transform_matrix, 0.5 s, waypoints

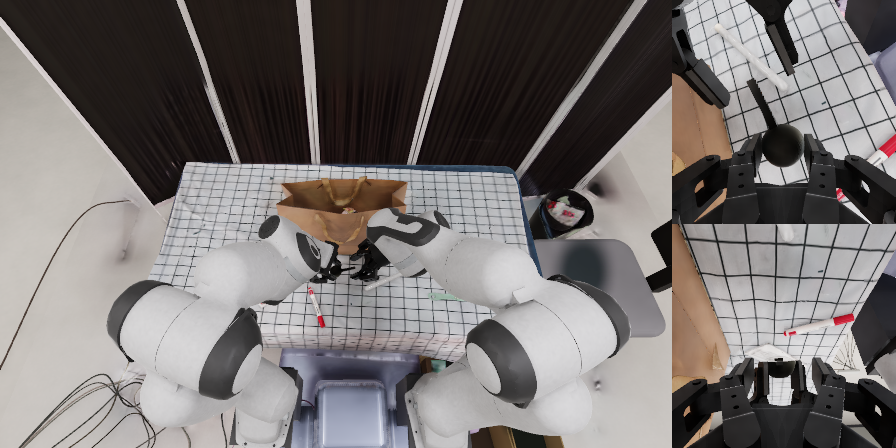R 342 -1 172, -5 63 -78, -100 -5 3, 52. L 341 65 143, 4 -47 -88, -92 32 -21, 37. Camera -95 27 1182, 50 3 -86, 4 -100 -1
right matrix: 0.019 -0.998 -0.052 0.342 -0.778 -0.048 0.626 -0.001 -0.628 0.028 -0.778 0.172; gripper: 0.052
left matrix: -0.384 -0.922 0.042 0.341 -0.823 0.322 -0.467 0.065 0.417 -0.214 -0.883 0.143; gripper: 0.037

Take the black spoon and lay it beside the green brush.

right matrix: 0.038 -0.999 -0.035 0.345 -0.789 -0.052 0.612 0.013 -0.613 0.004 -0.790 0.149
left gripper: 0.000
